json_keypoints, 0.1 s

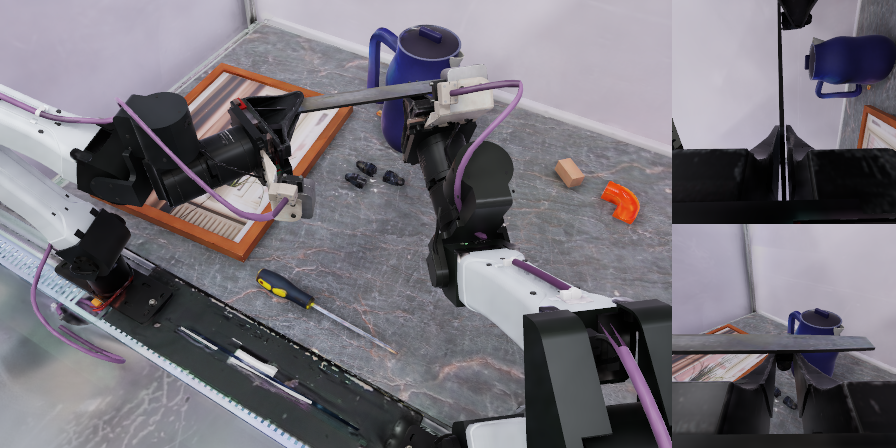R 322 -47 286, 73 63 27, 65 -76 3, 19. L 223 74 301, 89 -46 1, 1 0 -100, 5. Camera -205 -227 716, 54 31 -78, 50 -87 0
{"right": {"points": [235.0, -122.8, 253.8, 309.8, -32.5, 285.9, 334.7, -61.8, 287.0]}, "left": {"points": [116.9, 129.1, 299.9, 223.6, 74.0, 288.0, 223.4, 74.0, 313.2]}}

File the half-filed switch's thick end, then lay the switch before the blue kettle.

{"right": {"points": [219.1, -106.2, 253.3, 295.8, -19.8, 287.5, 309.1, -34.6, 289.1]}, "left": {"points": [116.5, 130.4, 301.2, 224.3, 77.6, 291.7, 224.2, 77.6, 311.7]}}
